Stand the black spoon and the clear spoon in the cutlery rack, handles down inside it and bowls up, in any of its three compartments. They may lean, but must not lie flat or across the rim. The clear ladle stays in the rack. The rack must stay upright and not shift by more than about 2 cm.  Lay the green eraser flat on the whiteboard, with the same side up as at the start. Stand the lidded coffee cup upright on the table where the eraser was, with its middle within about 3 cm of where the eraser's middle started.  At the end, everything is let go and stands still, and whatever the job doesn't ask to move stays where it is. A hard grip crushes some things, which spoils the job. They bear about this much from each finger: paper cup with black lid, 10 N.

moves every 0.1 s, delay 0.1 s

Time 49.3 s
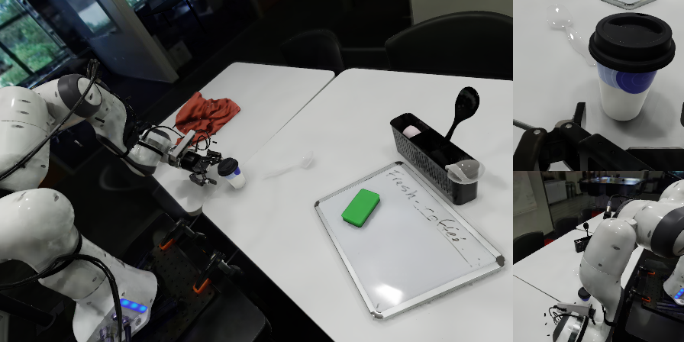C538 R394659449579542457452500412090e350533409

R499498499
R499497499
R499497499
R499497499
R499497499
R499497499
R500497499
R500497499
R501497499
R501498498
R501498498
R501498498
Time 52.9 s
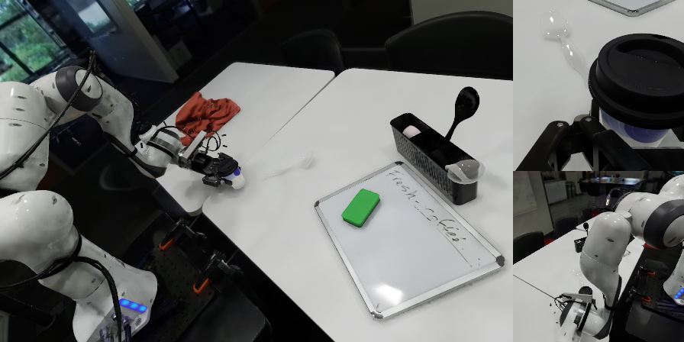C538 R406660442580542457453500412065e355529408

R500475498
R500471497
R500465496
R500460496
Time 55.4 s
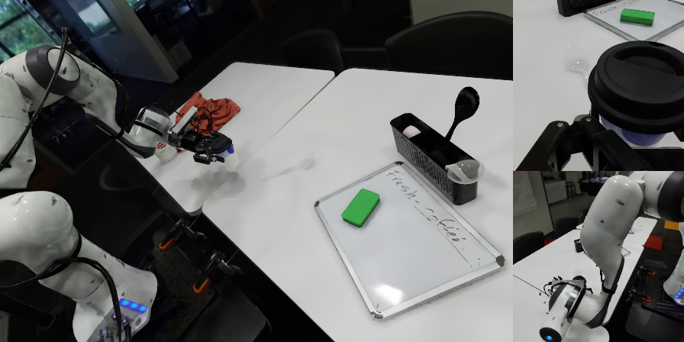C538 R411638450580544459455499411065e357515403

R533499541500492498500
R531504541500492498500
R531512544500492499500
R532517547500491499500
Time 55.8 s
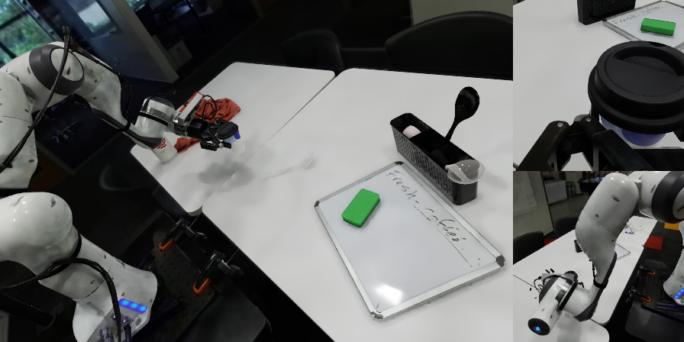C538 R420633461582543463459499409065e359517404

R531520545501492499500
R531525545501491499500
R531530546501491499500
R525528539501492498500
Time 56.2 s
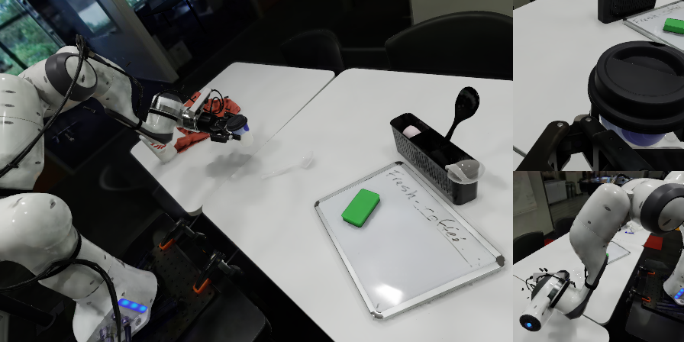C538 R427636469584543467463499407065e361523406

R522533534501493498500
R518537531500493498500
R514532526500493498500
R512533522501493498500
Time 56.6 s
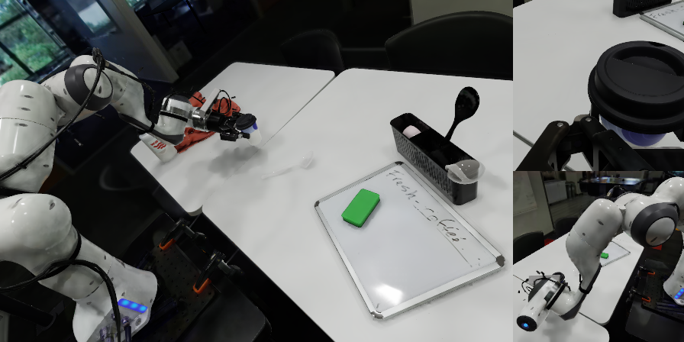C538 R432643476585543469466499406065e363533409

R510532519501494498500
R509531517501494499500
R508525515501495499500
R507523514501495499500
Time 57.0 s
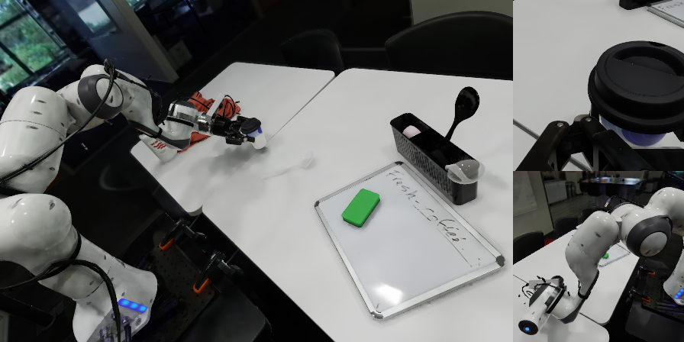C538 R433651478585543470468498405065e363540410

R506521513501495498500
R506520512501495498500
R505519511501495498500
R506518511501495498500
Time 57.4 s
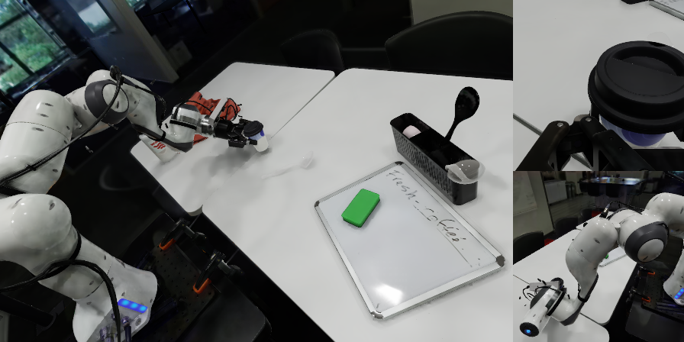C538 R433654478585543470468498405065e364544411

R506518511501495498500
R506518511501495498500
R505515511501495498500
R505512511501495499500
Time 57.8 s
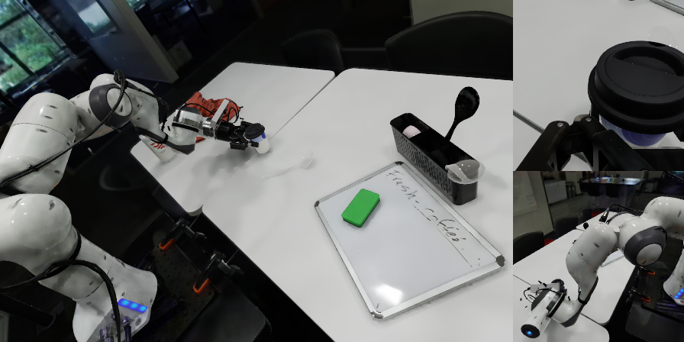C538 R433657478585543470468498405065e364547411

R505510511501495499500
R505508511501495499524
R505508510501495499524
R505508509501495499521
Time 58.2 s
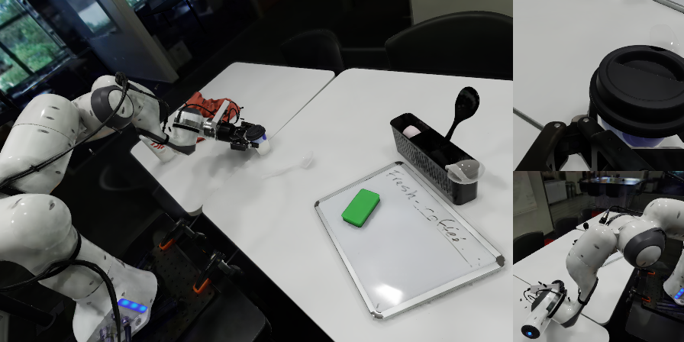C538 R434658479585543471468498405073e364548411

R504508507501496498511
R503506505501497499500
R501503503
R499500502
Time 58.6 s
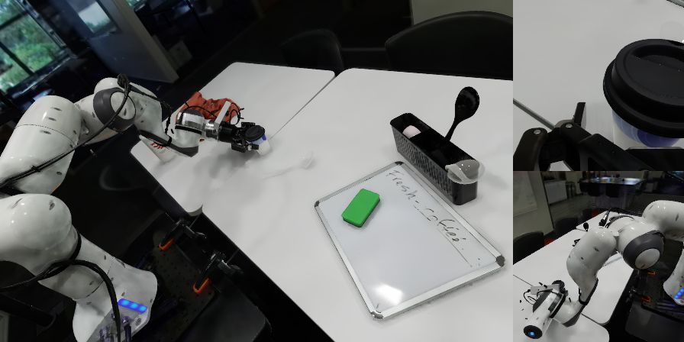C538 R435660481587543474472499404089e364550411

R499497501
R498497501
R499497500
R499498499
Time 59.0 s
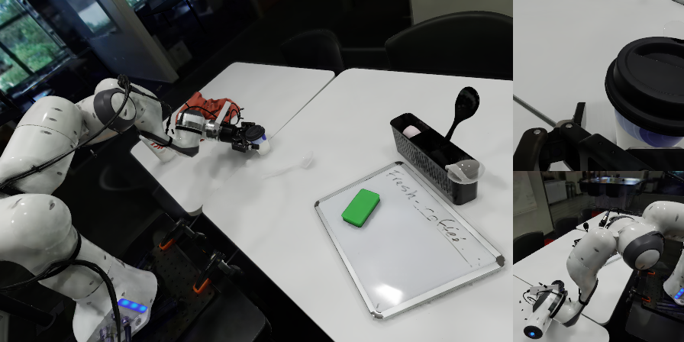C538 R435660482587543475473499404089e364550411

R499498498
R499499498
R500499498
R500499498
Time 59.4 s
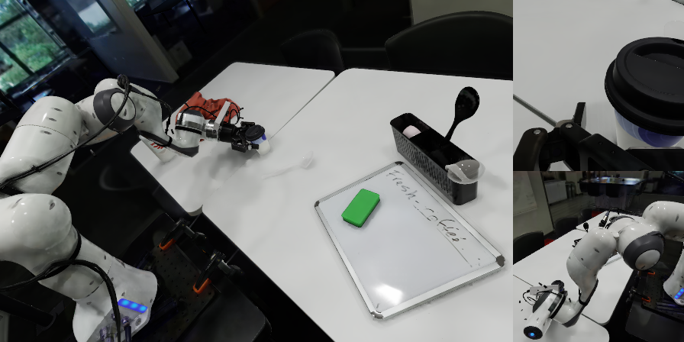C538 R435660481587543475472500404089e363550411

R500499498
R499499498
R499499498
R499499498
R499499498
R499499498
R499499498
R499499498
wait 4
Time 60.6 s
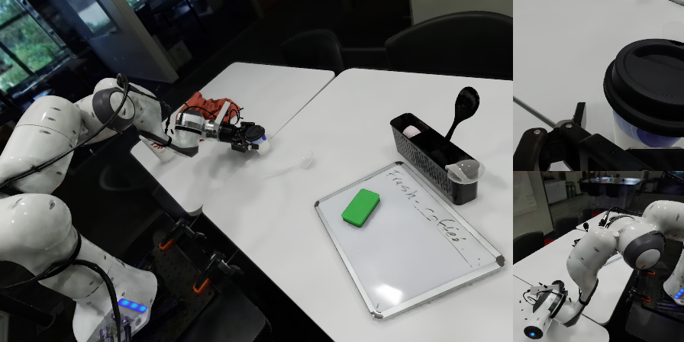C538 R435660481587543475472500404089e363550411

R488498503
R477497507
R465487509500500502500
R458478509500501505500
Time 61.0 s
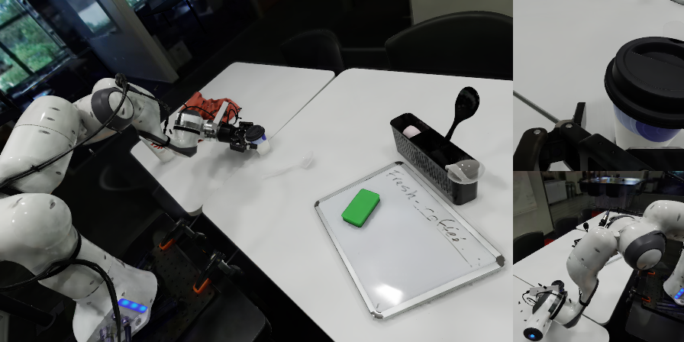C538 R431659483587543476474500404089e362547411

R462461503501500512500
R470448497501499519500
R489444484501497525500
R503447475501496529500
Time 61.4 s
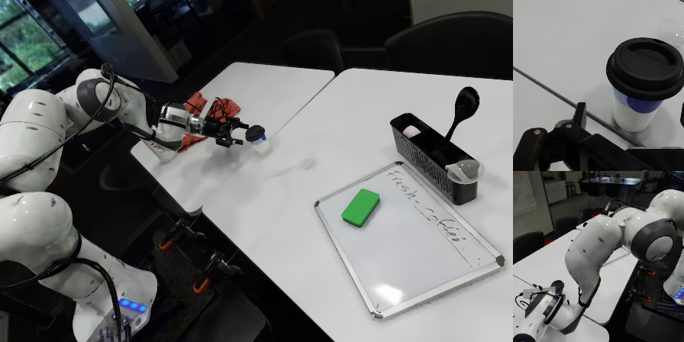C538 R421650486584550478475500403089e360538409

R517459463502495530460
R523470456502495530460
R516483461501496524460
R515492462501495523470
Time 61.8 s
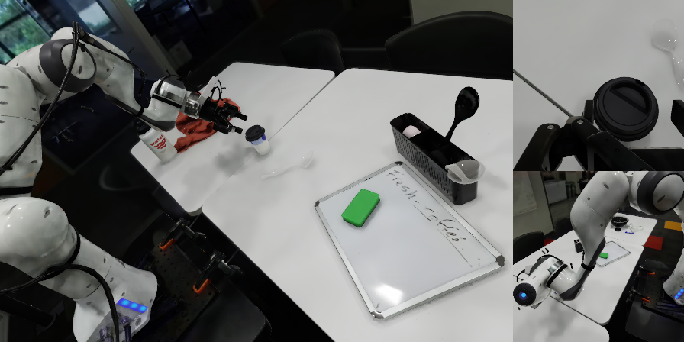C538 R429636477567572483478497402066e372513399

R514498465502494523480
R512501473502494520490
R518503473502495521500
R522505473503494522500
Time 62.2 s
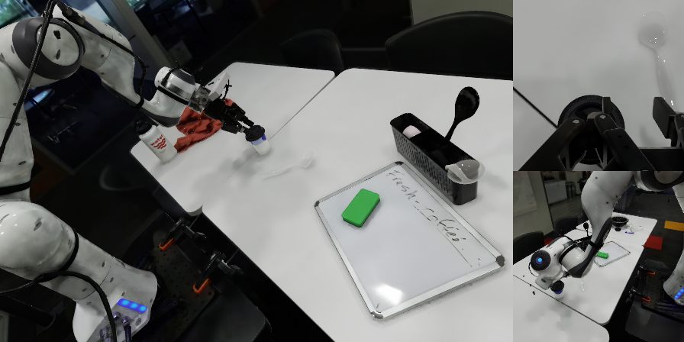C538 R433636468554583486482495402045e380504390

R519506479503495520500
R523509478503494520500
R524512478504494521500
R520512484504494519500
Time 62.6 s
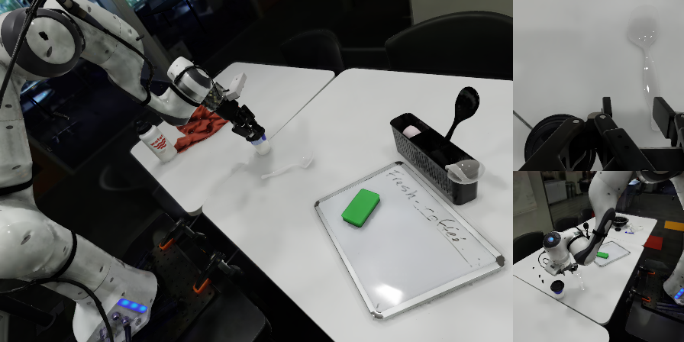C538 R441639457536593489486494401045e390501381

R522515484504494520500
R524519484505494521500
R520520490505494519500
R523527491506494520500
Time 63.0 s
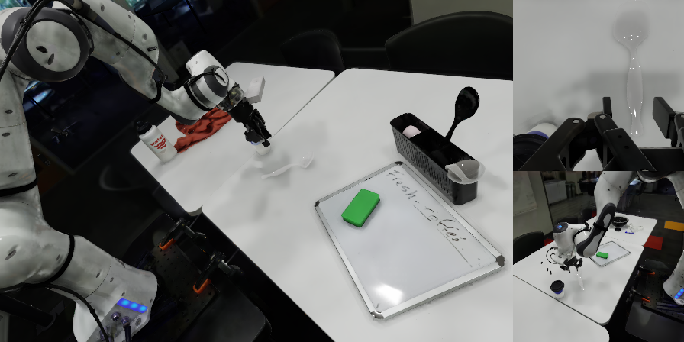C538 R447642449521597491490493401045e398501374

R523530494506494520500
R520527501506495518500
R521527504506496516500
R518525507505496514500
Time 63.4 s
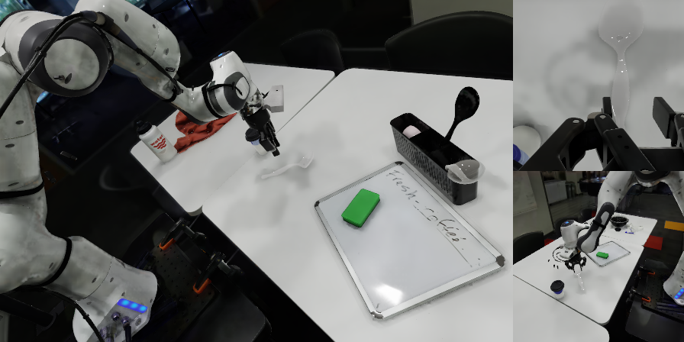C538 R451649442504600494495495400045e408506368

R516522508504496513500
R514518509504497511500
R513516510504497510500
R512514510504498508500
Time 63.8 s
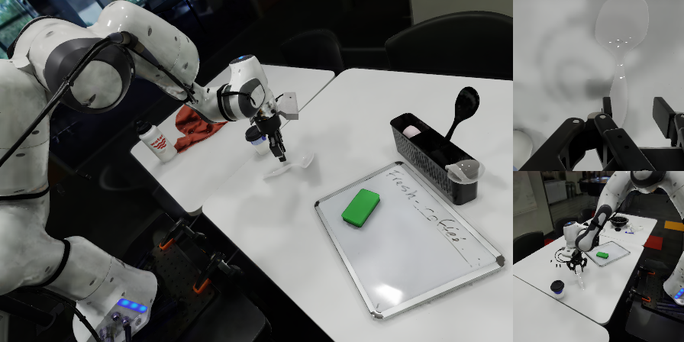C538 R453655441493600496498496400045e414513365

R511513510503498508500
R511512510503498507500
R511512510503498507500
R511512510504498507500
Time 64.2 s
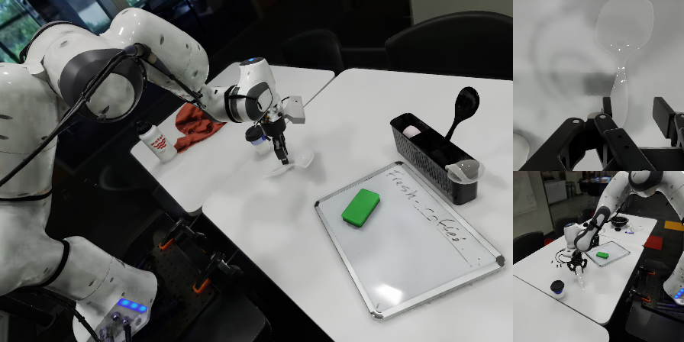C538 R454659440488599497499497400045e417517364

R510510509503499506500
R510507509503499505500
R510504510503499504500
R509502510503499503500
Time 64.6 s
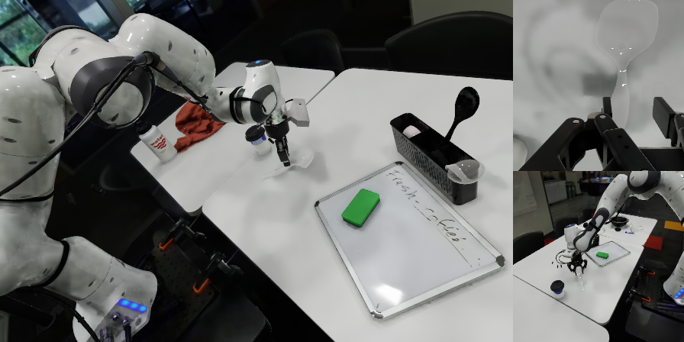C538 R454661440485599497499497400045e419519364

R509501510503499503500
R509501509503499503500
R509502508503499503500
R508502505
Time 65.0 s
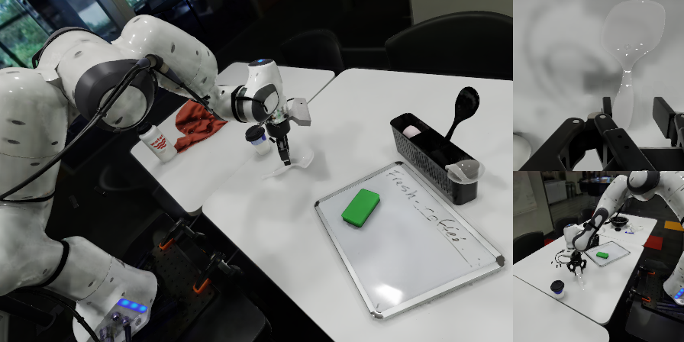C538 R455661442483599498500498400045e419521363

R505502503
R502501502
hold
R498498501
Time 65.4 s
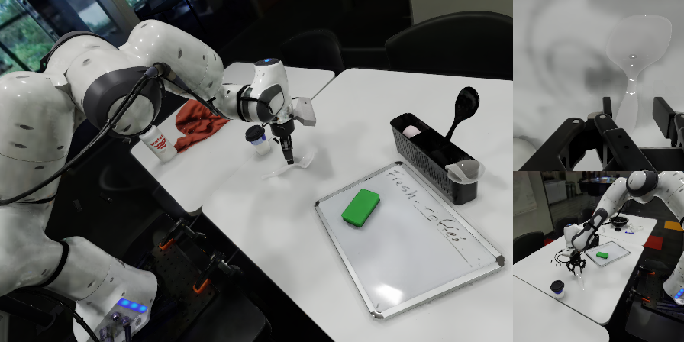C538 R457662443482598500500500400045e421523363

R498498500
R499498498
R500498498
R500499498
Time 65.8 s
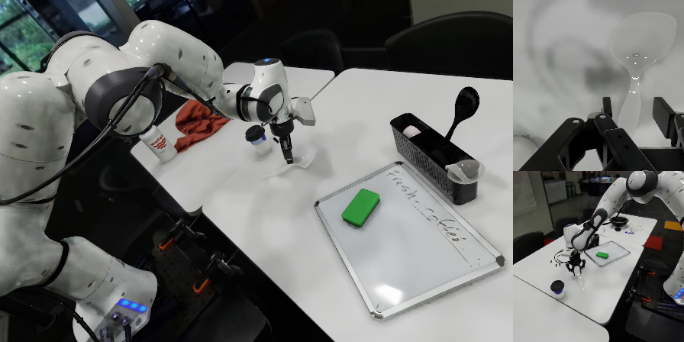C538 R457661443481598501501501400045e421523363

R500498498
R500498498
R500498498
R502506495
R504514493499501499500
R504520493
R503525495
R502526499
R503525503
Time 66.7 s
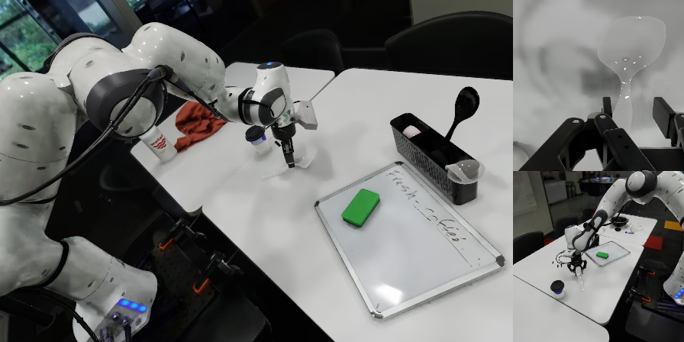C538 R457665440480598498500498400045e421525363

R505520506
R507515507502500497500
R508511507502500497500
R508509506502500497500
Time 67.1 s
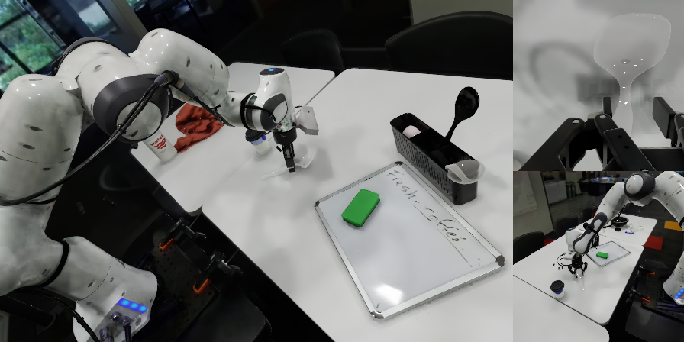C538 R456668440480598498500498400045e422527364

R507508506502500497460
R506508505502500497460
R505508504501500498460
R504507502500500499469
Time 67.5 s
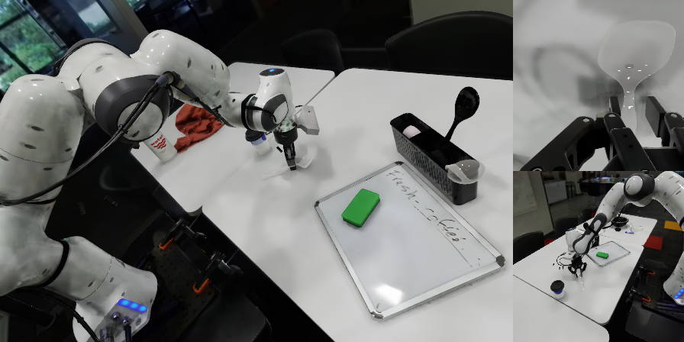C538 R457669441482598500499500400022e422528364

R503504501500500499478
R502502501500500499485
R501502500500500500485
R500502499500501500485
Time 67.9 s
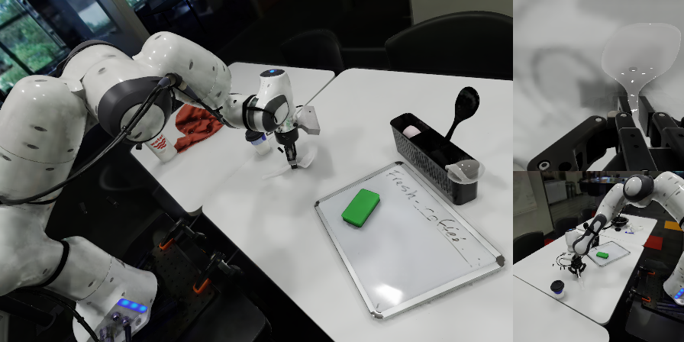C538 R458670441482598500500500400015e422528364

R500502499
R500502499
R500502499
R499502499
R499495499
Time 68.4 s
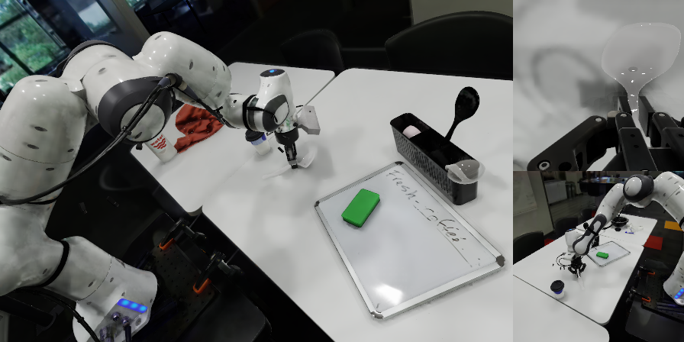C538 R458669441483598500499500400015e422528364

R499488499
R499474499
R499460499
R498445499
R495433497
R491443492
R487458489498499503490
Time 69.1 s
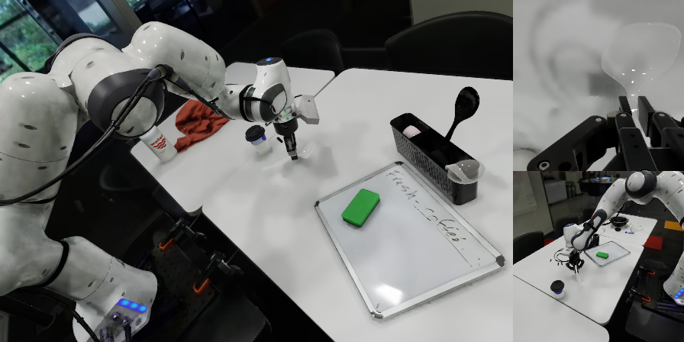C538 R462658444485599502499502400015e421523363

R485473488498500504490
R483483489498500504490
R483486490499500504490
R485485492499500504490
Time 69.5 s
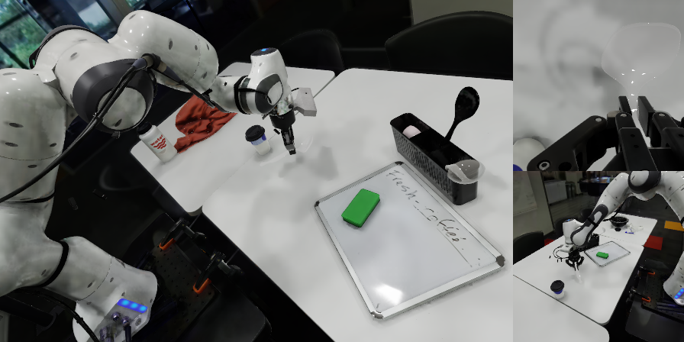C538 R461655443486599501500501400015e420519362

R488485493499500503490
R493487495
R496491497
R498497498
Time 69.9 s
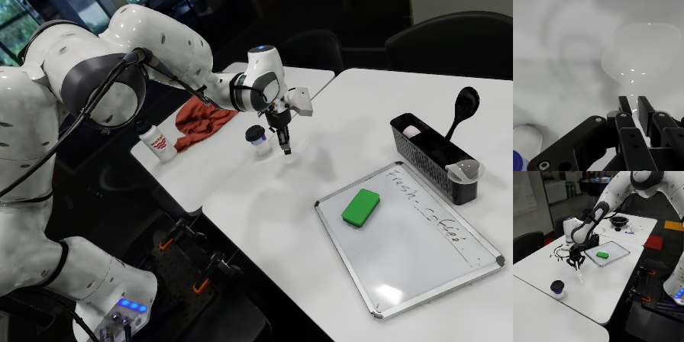C538 R458652441483599500499500400015e419516360

hold
R501503501
R502504502
R502503503
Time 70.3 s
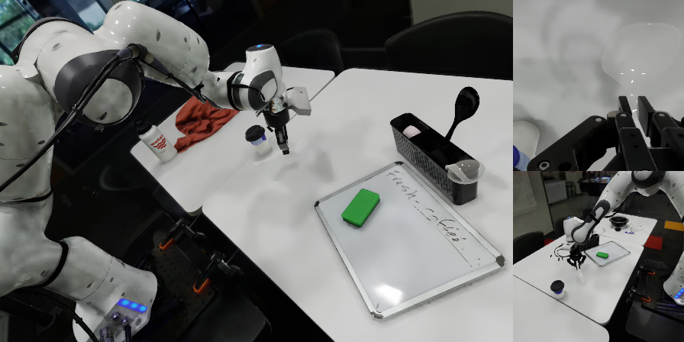C538 R457651441483598499500499400015e418515360

R502503503
R502503503
R502503503
R502503503
R502503503
R503502503
R503501503
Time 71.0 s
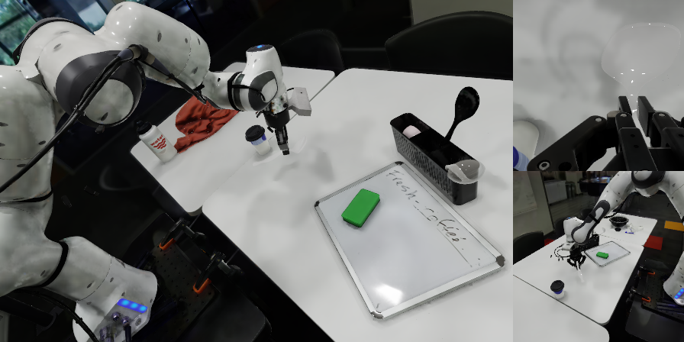C538 R457651441482598499500499400015e418515360

R502501502
R501500502
hold
hold
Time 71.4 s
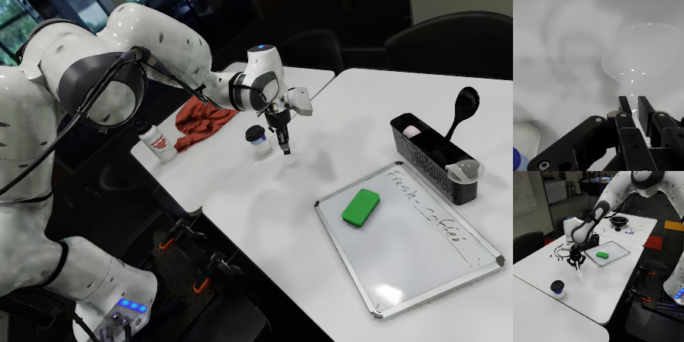C538 R458651441482598500499500400015e419515360

hold
R511479494499501493490
R522459487497502487490
R537445476495502480490
R547437464493503476490
R552438456492503474490
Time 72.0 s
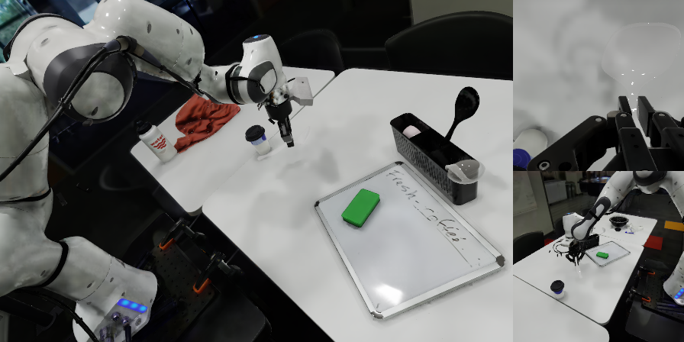C538 R468641440495600499499499400015e415509359

R553443452492504474490
R547454455493504477490
R540463460494504480490
R535469465495503482490
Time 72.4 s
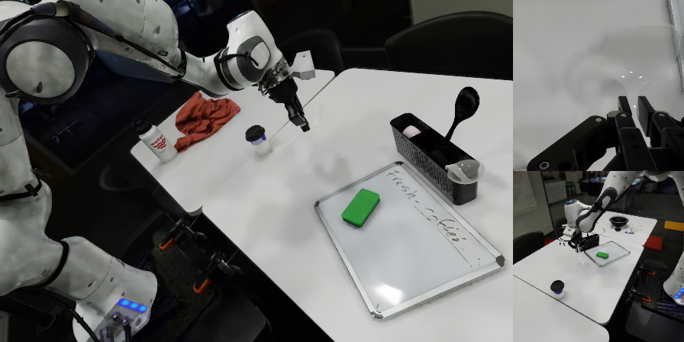C538 R483628430515599494496495400015e409500357

R525478473496503486490
R525479474497503486490
R528478474497503486490
R533476472497503485490
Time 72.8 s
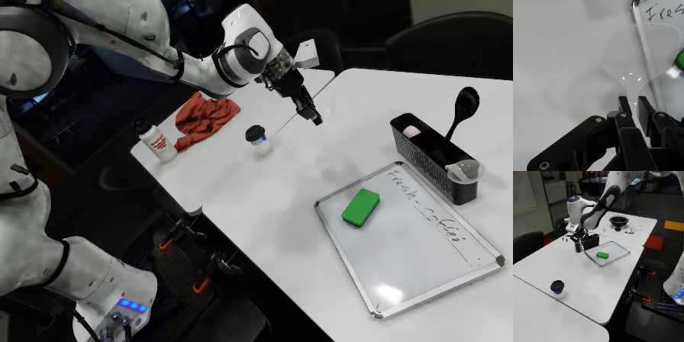C538 R493622424528596491493492401015e407497356

R526479475497502487490
R528479476497502487490
R530478476497503486490
R533478476497503486490
